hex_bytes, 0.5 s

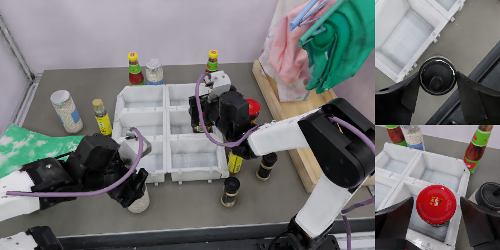R 52 629 608, -38 22 90, 92 1 39, 85. L -138 659 356, 50 71 49, 69 1 -72, 62. Camera 765, 0 76 65, 100 0 0

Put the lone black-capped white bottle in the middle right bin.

85C8104B28826747BD01786C7F97EF7F68537E1C13
